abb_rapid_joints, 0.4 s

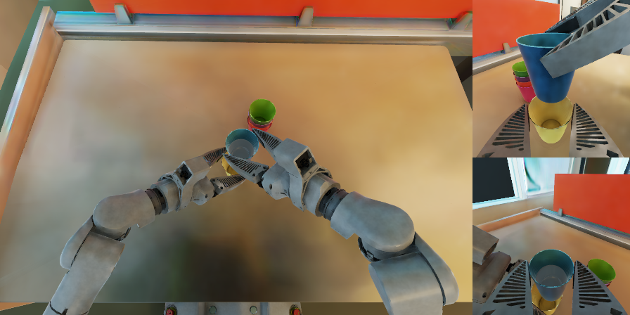R joints -40 -19 -12 -129 6 -69 33, 595 -7 242, 63 59 -50, 69 -73 1, 84. L joints 43 27 17 -108 -10 40 -39, 590 7 131, 52 -69 -50, -80 -60 0, 84. Base. Camera 352 24 803, 36 -3 -93, 0 -100 3
T_ROB_R: MoveAbsJ [-40.1,-18.8,-12.4,-129.3,6.3,-69.4,32.5], vmax, fine, tool0;
T_ROB_R: g_MoveTo 83.7;
T_ROB_L: MoveAbsJ [43.0,27.1,16.8,-107.8,-10.1,39.5,-38.7], vmax, fine, tool0;
T_ROB_L: g_MoveTo 83.5;
Set_base [0.0,0.0,0.0];

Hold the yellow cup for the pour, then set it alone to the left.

T_ROB_R: MoveAbsJ [-40.1,-18.8,-12.3,-129.3,6.5,-69.4,32.5], vmax, fine, tool0;
T_ROB_R: g_MoveTo 69.8;
T_ROB_L: MoveAbsJ [43.2,26.6,13.2,-105.8,-10.5,39.6,-35.3], vmax, fine, tool0;
T_ROB_L: g_MoveTo 70.2;
Set_base [-0.2,0.1,0.0];
